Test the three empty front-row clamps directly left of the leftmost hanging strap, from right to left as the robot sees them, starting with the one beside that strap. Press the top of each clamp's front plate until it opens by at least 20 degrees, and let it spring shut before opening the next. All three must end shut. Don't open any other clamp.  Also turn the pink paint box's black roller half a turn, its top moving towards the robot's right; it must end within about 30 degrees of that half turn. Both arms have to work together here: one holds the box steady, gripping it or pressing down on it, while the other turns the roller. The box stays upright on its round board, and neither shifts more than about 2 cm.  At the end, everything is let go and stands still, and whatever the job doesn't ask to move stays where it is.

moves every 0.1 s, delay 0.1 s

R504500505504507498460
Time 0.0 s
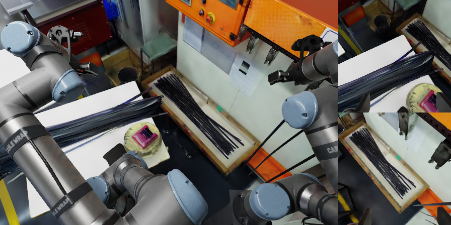C557 R604649374501589545600501496088 L421644382502587549600500496087

R508500510507514496460
R511500514511520494460
R513500517513524493490
R515499518514526492460
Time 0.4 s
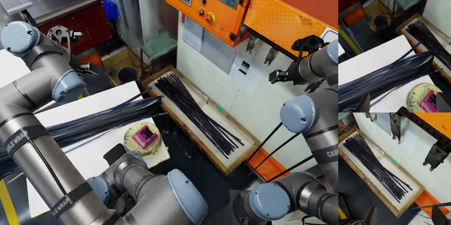C557 R605649375506588548599499489076 L421644382502587549600500496087

R515499519515527492460
R516499519516528492460
R516499519516528492460
R516499519516528492460
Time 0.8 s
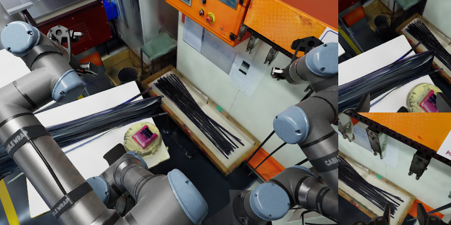C557 R609649380526580555593495464033 L421644382502587549600500496087

R515499519516528492474
R515499519515528492488
R515499519515528491493
R511499514512521493500
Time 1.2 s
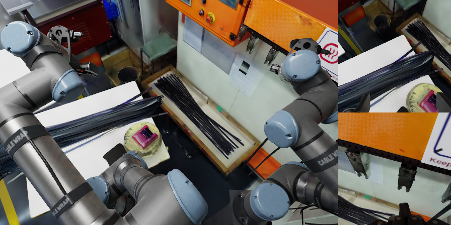C557 R613649385544570556581496442001 L421644382502587549600500496087

R511499513512520493500
R510499513511519494500
R509499511510517495500
R509499512507512496500
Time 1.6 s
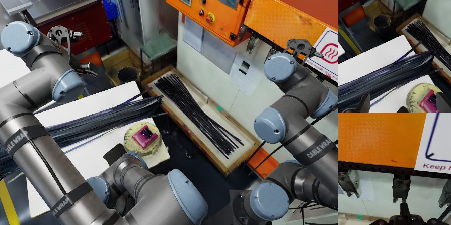C557 R616649388558562553569498428000 L421644382502587549600500496087

R509499511505508498500
R509499511502504499500
R509500510
R509500510
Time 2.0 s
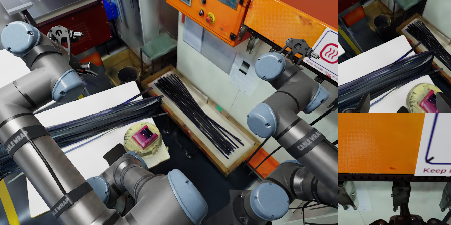C557 R618649390563558551563500423000 L421644382502587549600500496087

R506500507
R506500507
R506500506
R506500505
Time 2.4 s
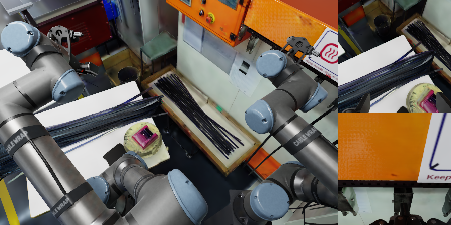C557 R620649392564558551563500422000 L421644382502587549600500496087

R506500505
R506500504
R506500504
R506501504
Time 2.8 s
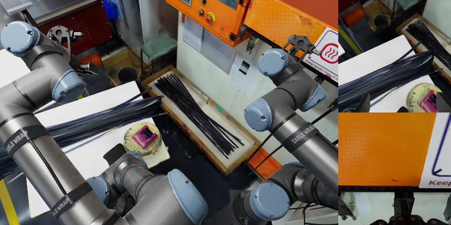C557 R621649394564558551563500422000 L421644382502587549600500496087

R505501503
R505501503
R504501503
R504501503
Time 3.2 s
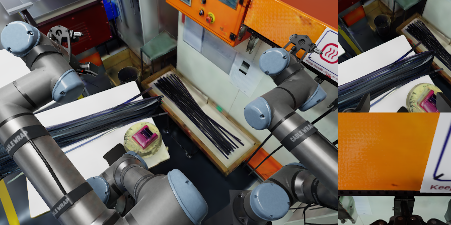C557 R622649395564558551563500422000 L421644382502587549600500496087

R504501502
R504501502
R504501502
R504501502
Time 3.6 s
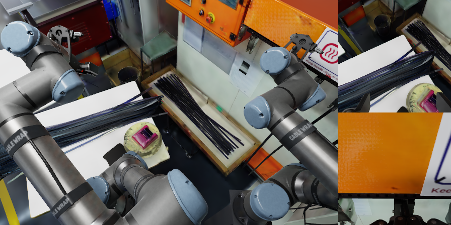C557 R623649395564558551563500422000 L421644382502587549600500496087

R504501502
R504500503
R504500503
R503500502
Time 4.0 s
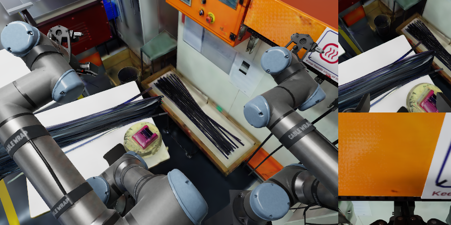C557 R624649396564558551563500422000 L421644382502587549600500496087

R502500501
hold
hold
hold
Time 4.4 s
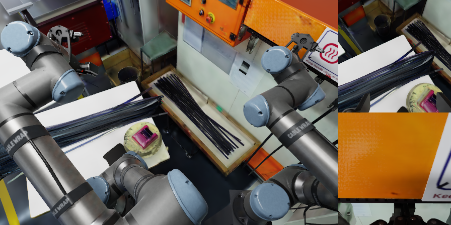C557 R624649396564558551563500422000 L421644382502587549600500496087

R496500497
R491500493
R487500491
R483500495
R481499500
R480499504
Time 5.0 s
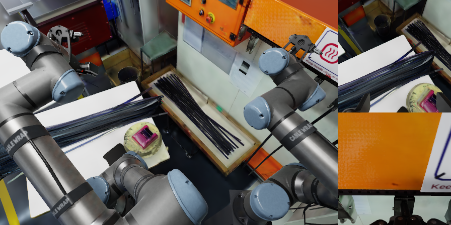C557 R622650395564558551563500422000 L421644382502587549600500496087

R481498509
R482499513
R483499516
R483499518
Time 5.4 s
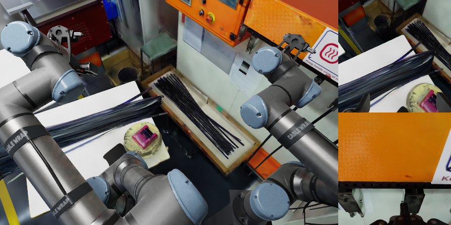C557 R617649396564558551563500422000 L421644382502587549600500496087

R483499519
R484498519
R484498519
R485498520
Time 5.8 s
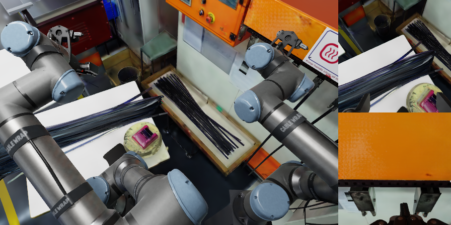C557 R614649400564558551563499422000 L421644382502587549600500496087

R485498520
R486498519
R487498518
R488498517
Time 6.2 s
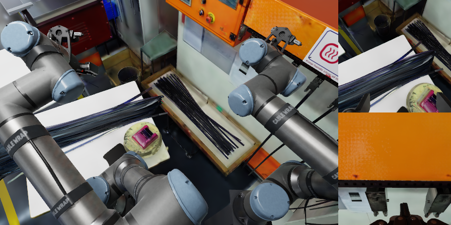C557 R610649405564558551563499422000 L421644382502587549600500496087

R489498515
R491498515
R493498514
R495499513
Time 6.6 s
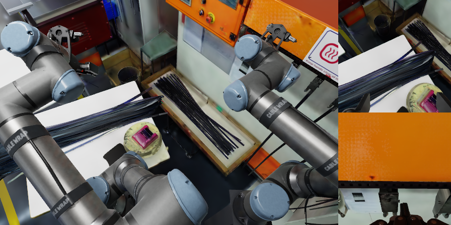C557 R607649409564558551563500422000 L421644382502587549600500496087

R496499512
R497499511
R498499510
R500499508
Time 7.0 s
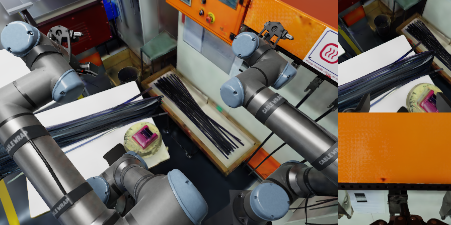C557 R606649412564558551563500422000 L421644382502587549600500496087

R502499507
R503499506
R504500505
R504500505
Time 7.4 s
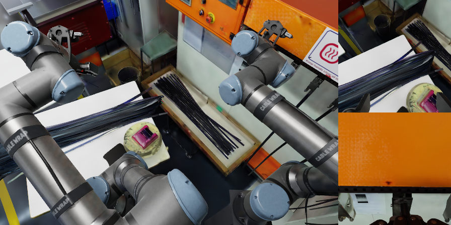C557 R606649413564558551563500422000 L421644382502587549600500496087

R504500504
R504499504
R504499504
R503499503
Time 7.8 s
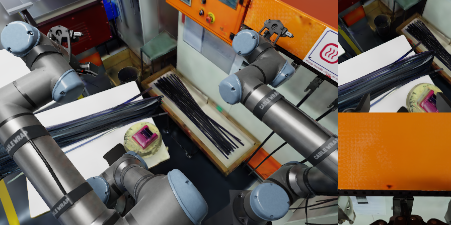C557 R607649414564558551563500422000 L421644382502587549600500496087

R503499503
R503499503
R503499503
R504499503
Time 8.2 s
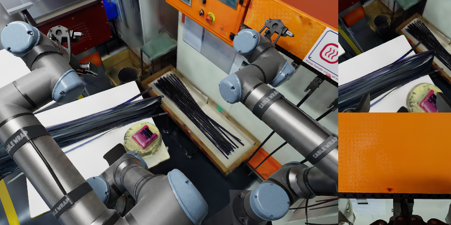C557 R608649415564558551563500422000 L421644382502587549600500496087

R504499504
R504500504
R503500503
R502500502
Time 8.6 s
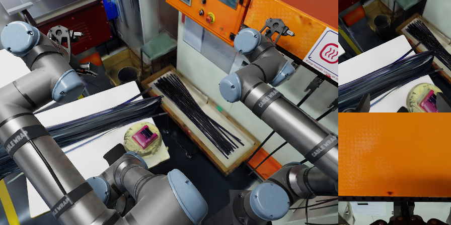C557 R608649416564558551563500422000 L421644382502587549600500496087

R502500502
R501499501
hold
hold
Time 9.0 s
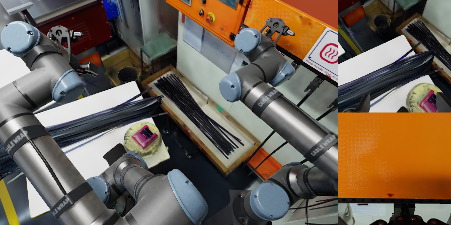C557 R609649416564558551563500422000 L421644382502587549600500496087

hold
R496500497
R491500493
R487500491
R483500495
R480500500
R480499504
